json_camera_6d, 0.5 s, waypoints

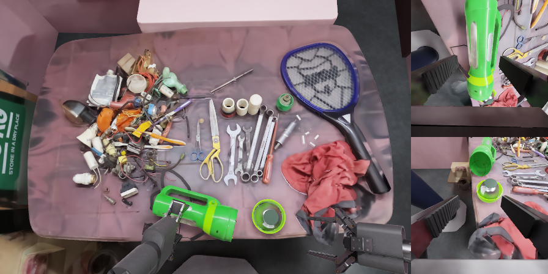R 256 242 657, -71 10 69, 10 -97 24, 72. L -61 215 684, 22 0 98, 22 -97 -5, 72. Camera 806, -7 -25 -97
{"right": {"position": [0.256, 0.242, 0.657], "rotation": [-0.695, -0.241, -0.678, 0.100, -0.965, 0.241], "gripper": 0.072}, "left": {"position": [-0.061, 0.215, 0.684], "rotation": [-0.949, -0.230, 0.214, 0.224, -0.973, -0.055], "gripper": 0.072}}

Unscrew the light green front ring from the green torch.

{"done": true}
